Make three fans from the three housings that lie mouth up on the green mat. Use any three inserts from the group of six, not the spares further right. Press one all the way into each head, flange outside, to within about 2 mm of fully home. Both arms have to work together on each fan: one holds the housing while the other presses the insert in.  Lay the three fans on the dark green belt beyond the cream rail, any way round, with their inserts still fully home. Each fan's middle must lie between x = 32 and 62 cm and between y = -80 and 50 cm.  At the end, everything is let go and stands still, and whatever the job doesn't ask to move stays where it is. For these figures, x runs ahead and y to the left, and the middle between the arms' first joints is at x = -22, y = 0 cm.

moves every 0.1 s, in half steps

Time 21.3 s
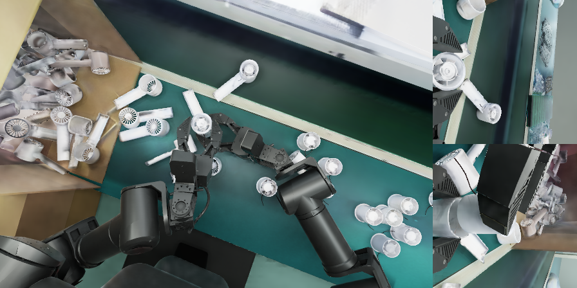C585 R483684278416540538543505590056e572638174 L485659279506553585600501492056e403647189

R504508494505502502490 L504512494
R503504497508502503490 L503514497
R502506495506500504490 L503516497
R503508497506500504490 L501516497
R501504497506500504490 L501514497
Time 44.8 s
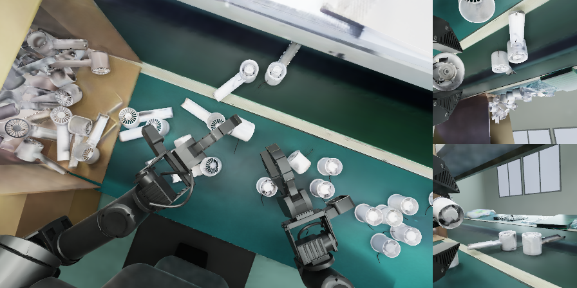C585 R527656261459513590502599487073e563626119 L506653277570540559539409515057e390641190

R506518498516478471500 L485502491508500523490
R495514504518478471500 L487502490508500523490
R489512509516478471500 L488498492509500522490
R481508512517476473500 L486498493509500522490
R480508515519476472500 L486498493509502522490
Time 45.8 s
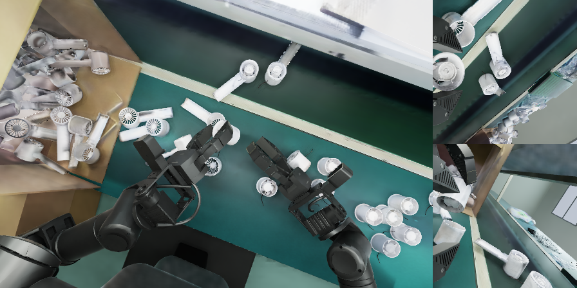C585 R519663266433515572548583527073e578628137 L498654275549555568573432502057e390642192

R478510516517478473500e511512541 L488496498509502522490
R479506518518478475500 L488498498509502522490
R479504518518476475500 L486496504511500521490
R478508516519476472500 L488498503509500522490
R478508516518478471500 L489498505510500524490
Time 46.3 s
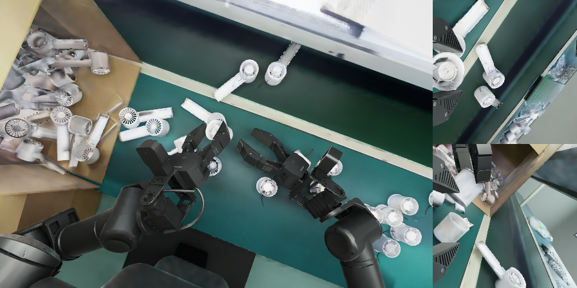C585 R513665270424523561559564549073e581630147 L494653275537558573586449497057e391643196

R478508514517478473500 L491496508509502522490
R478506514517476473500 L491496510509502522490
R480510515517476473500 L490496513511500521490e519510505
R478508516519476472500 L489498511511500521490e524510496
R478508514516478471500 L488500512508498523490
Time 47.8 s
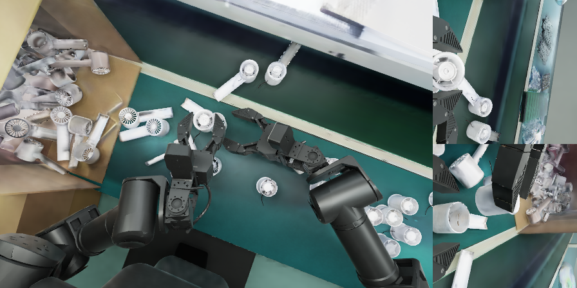C585 R501672278422551537547507588073e585629173 L487652281509553584600496492057e404648196

R489502505508488488500 L494500507506500513490
R495500504504494494500 L500500504503500507490e512502488
Re496504500 Le511500485
L499506498
R500502496 L497504499
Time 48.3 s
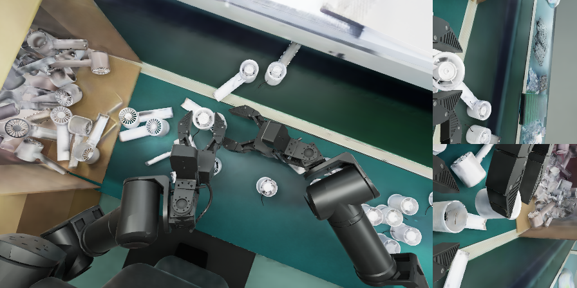C585 R499672279423553536544502590073e584629175 L486652282507552585600500492057e406649196

R500502496
R500502496
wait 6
R494512502
R489526505
R483536507
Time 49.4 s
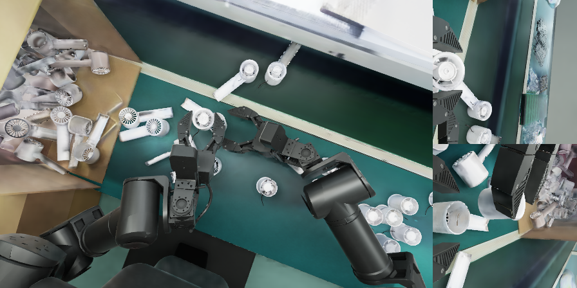C585 R498675279423553536543503590073e583630176 L486652282507552585600500492057e406649195

R483536507 Le508500483
R482536508 Le509500481
R480534509
R480530509
R482526508
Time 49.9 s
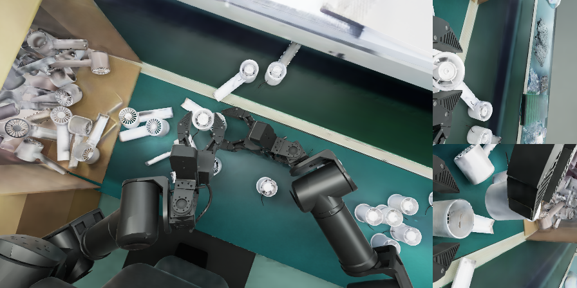C585 R494683281423553535543503590073e579633178 L486653282507552585600500492057e407649193

R490514507502500499460
R495504504502500499460
R500500504500500500460 L516510502
R500500504500500500460 L531520502
R502500504504500505460 L538526501e526504495
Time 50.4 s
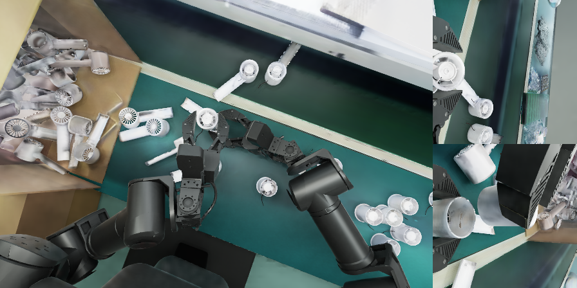C585 R493684281423552536543502590056e578634178 L490655282506552585600500492057e410649193

R503502501508500509460 L533524501e520504496
R504506498507502510490 L526520500
R506508498503502507490 L522516499
R504504500 L513508501
R502502499502500506490 L509508501
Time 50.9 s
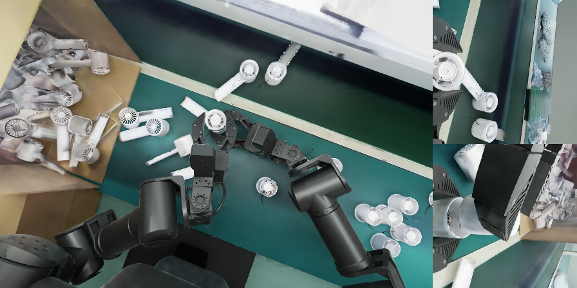C585 R493684281420546538543501590056e577635175 L494659283506552585600501492057e413650193

R502502499505500507490 L507508501
R502504499503500507490 L506512499
R502504499502500506490 L506512499
R500502500504500505490 L506514499
R500502500504500505490 L506514499
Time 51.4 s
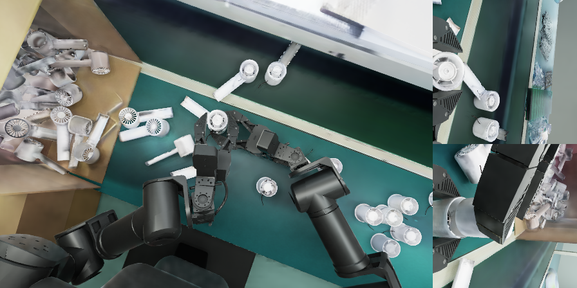C585 R494684281417540539543500590056e576636174 L495662283507552585600500492057e413650193

L504508498
Le491500508
Le491500508
hold
hold
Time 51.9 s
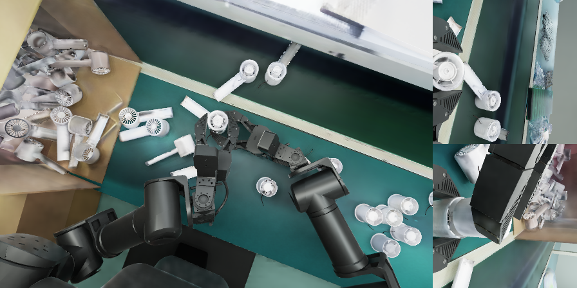C585 R494685281417539540543500590056e576636174 L496662283507552585600500492057e412650194

hold
L499504503
L495510504
L496514502
L496518500
L497518499
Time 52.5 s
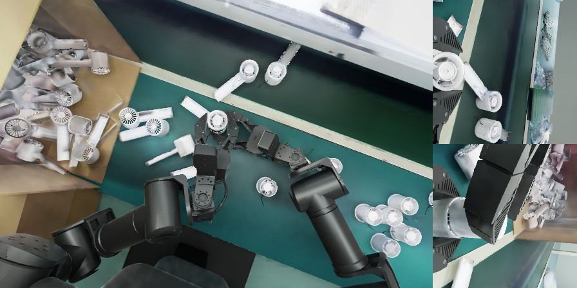C585 R494685281417539540543500590056e576636174 L495665283507552585600500492057e411650195

L499518498
L499518498
L499518498
L499518498
L499518498e488498507
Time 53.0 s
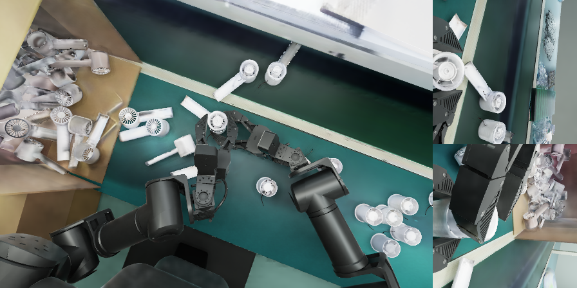C585 R494685281417539540543500590056e576636174 L495668283507552585600500492057e410650194

L499518498e487498510
L500516500
L502516499
L502514499
L499510498500500500514
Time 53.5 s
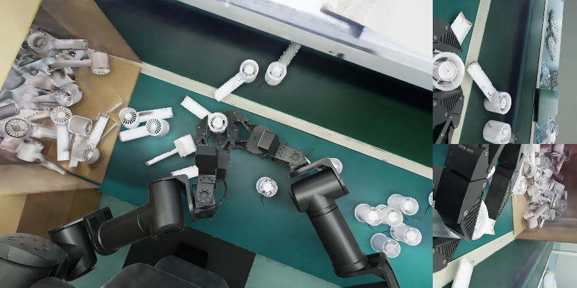C585 R494685281417539540543500590056e576636174 L495672283507552585600500492057e409649196

L499506498500500500508
L499504498500502500507
hold
L498496494
L497490493
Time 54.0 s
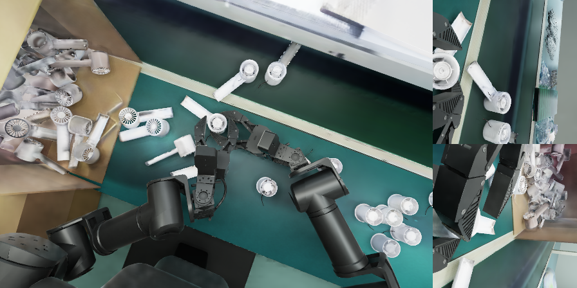C585 R494685281417539540543500590056e576636174 L495672283507552585600500492063e408649196

L498490490
L498490490
L498490490
L499494494
L500496496500500500460
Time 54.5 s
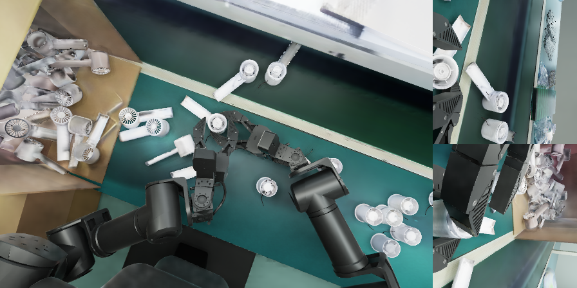C585 R494685281417539540543500590056e576636174 L495669282507552585600500492060e408649195

L500496496500500500460
L501500497500500500460
L499506498498500501475
L499512498498500501486
L500516500500500500494
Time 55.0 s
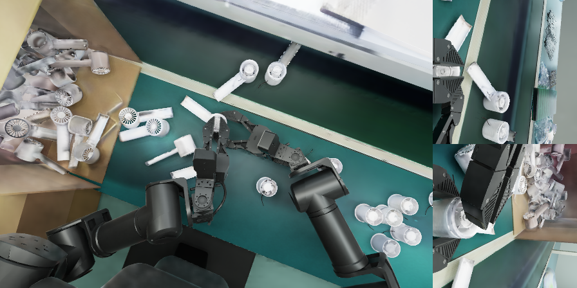C585 R494685281417539540543500590056e576636174 L495670281507552585600500492014e408649195

L500516500
L499518498
L499518498
L499516498
L498520496
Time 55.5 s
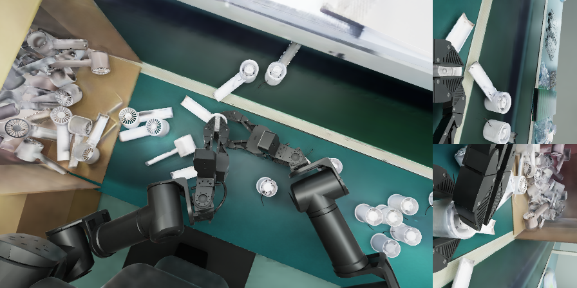C585 R494685281417539540543500590056e576636174 L495672282507551586600499492014e408649195

L498524496
L498526494
L498522496
L500500500500500500500
hold
